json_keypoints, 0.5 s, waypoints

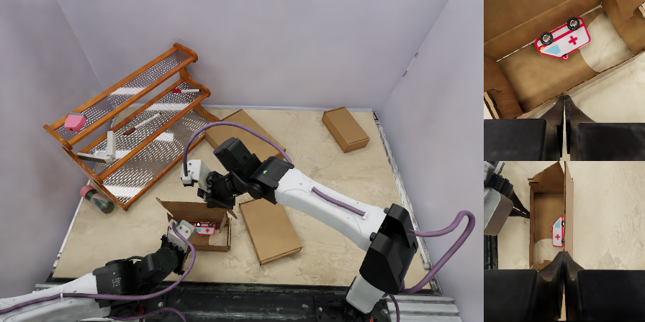R 224 91 189, 0 74 -67, 100 1 0, 1. L 147 158 45, 73 -40 -56, -48 -88 0, 0. Camera -89 -3 856, 56 1 -83, 3 -100 0
{"right": {"points": [223.8, 1.9, 269.4, 213.0, 90.8, 188.8, 234.4, 91.0, 188.9]}, "left": {"points": [59.7, 206.0, 112.0, 142.5, 149.5, 45.3, 152.1, 167.1, 45.3]}}

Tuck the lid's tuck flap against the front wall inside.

{"right": {"points": [219.7, 0.3, 268.7, 210.7, 87.6, 186.3, 230.9, 87.6, 186.5]}, "left": {"points": [53.7, 210.4, 112.5, 137.5, 157.2, 44.3, 146.6, 175.0, 44.5]}}
